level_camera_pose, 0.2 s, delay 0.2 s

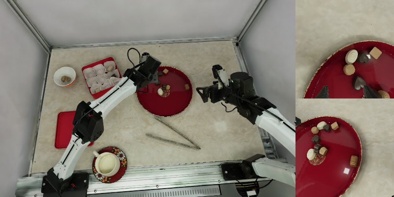R 262 744 378, -44 63 63, 89 20 42, 90. L 7 834 496, 16 78 60, 98 -20 -1, 42. Camera 927, 0 92 40, 100 0 0
R566686344456563563589520542090 L502709374516578560598480499042

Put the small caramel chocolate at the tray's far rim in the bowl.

L505712373515576563598481500041
